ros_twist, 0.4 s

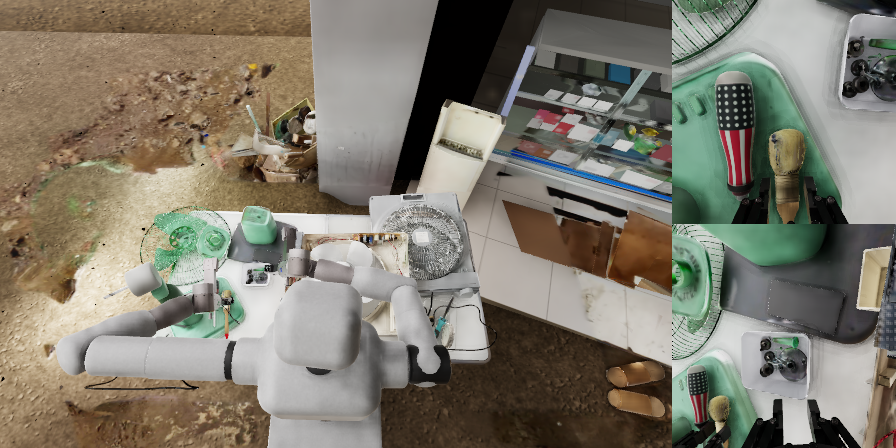R 376 210 105, 24 50 -83, 6 -86 -50, 22. L 272 372 53, 28 0 -96, 16 -99 5, 31. Camera -157 -31 1347, 51 0 -86, 2 -100 1

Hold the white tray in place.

right_twist: {linear: {x: 0.004, y: 0.013, z: -0.026}, angular: {x: 0.00, y: 0.00, z: 0.00}}
right_gripper: {position: 0.022}
left_twist: {linear: {x: -0.001, y: 0.000, z: -0.001}, angular: {x: 0.00, y: 0.00, z: 0.00}}
left_gripper: {position: 0.031}
